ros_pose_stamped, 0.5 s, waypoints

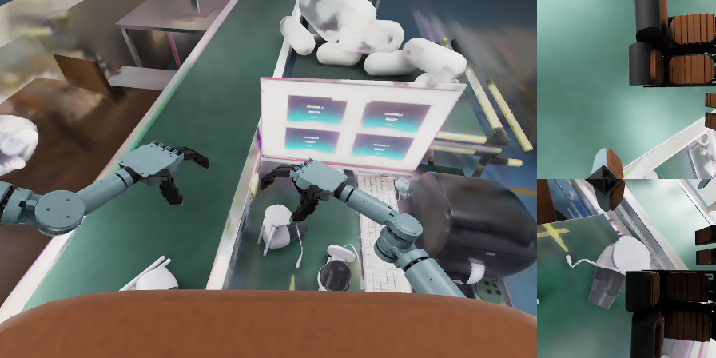R 427 -35 203, -33 34 -88, -87 -47 15, 108, tips -77 -55 120, -107 -176 112, -83 -189 108, -14 -81 61, 5 -92 52. L 473 249 216, -18 -4 -98, 97 -15 -17, 122, tips -79 56 118, -108 192 103, -82 203 99, -12 82 60, 8 91 52. Base. Camera 62 3 775, 62 2 -79, 1 -100 -1
right_pose: {position: {x: 0.4269, y: -0.0352, z: 0.2028}, orientation: {x: -0.824, y: 0.511, z: 0.239, w: 0.059}}
right_gripper: {position: 0.1077}
right_thumb: {thumb_x: -0.0772, thumb_y: -0.0547, thumb_z: 0.1199}
right_index: {index_x: -0.1074, index_y: -0.1758, index_z: 0.1123}
right_middle: {middle_x: -0.0835, middle_y: -0.1889, middle_z: 0.1081}
right_ring: {ring_x: -0.0141, ring_y: -0.0812, ring_z: 0.0613}
right_little: {little_x: 0.0055, little_y: -0.0915, little_z: 0.0525}
left_pose: {position: {x: 0.4733, y: 0.2486, z: 0.2160}, orientation: {x: -0.755, y: -0.650, z: 0.081, w: 0.042}}
left_gripper: {position: 0.1215}
left_thumb: {thumb_x: -0.0789, thumb_y: 0.0558, thumb_z: 0.1182}
left_index: {index_x: -0.1079, index_y: 0.1921, index_z: 0.1025}
left_middle: {middle_x: -0.0822, middle_y: 0.2029, middle_z: 0.0994}
left_ring: {ring_x: -0.0121, ring_y: 0.0822, ring_z: 0.0604}
left_little: {little_x: 0.0083, little_y: 0.0912, little_z: 0.0516}
base: {forward: 0.0000, left: 0.0000, turn_left: 0.000}

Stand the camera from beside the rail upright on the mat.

right_pose: {position: {x: 0.4265, y: -0.0362, z: 0.1853}, orientation: {x: -0.826, y: 0.508, z: 0.236, w: 0.060}}
right_gripper: {position: 0.1068}
right_thumb: {thumb_x: -0.0771, thumb_y: -0.0547, thumb_z: 0.1199}
right_index: {index_x: -0.1073, index_y: -0.1756, index_z: 0.1124}
right_middle: {middle_x: -0.0834, middle_y: -0.1887, middle_z: 0.1082}
right_ring: {ring_x: -0.0141, ring_y: -0.0814, ring_z: 0.0617}
right_little: {little_x: 0.0055, little_y: -0.0917, little_z: 0.0528}
left_pose: {position: {x: 0.4732, y: 0.2485, z: 0.2159}, orientation: {x: -0.755, y: -0.650, z: 0.081, w: 0.043}}
left_gripper: {position: 0.1237}
left_thumb: {thumb_x: -0.0786, thumb_y: 0.0567, thumb_z: 0.1179}
left_index: {index_x: -0.1076, index_y: 0.1916, index_z: 0.1028}
left_middle: {middle_x: -0.0819, middle_y: 0.2024, middle_z: 0.0997}
left_ring: {ring_x: -0.0121, ring_y: 0.0824, ring_z: 0.0610}
left_little: {little_x: 0.0083, little_y: 0.0913, little_z: 0.0519}
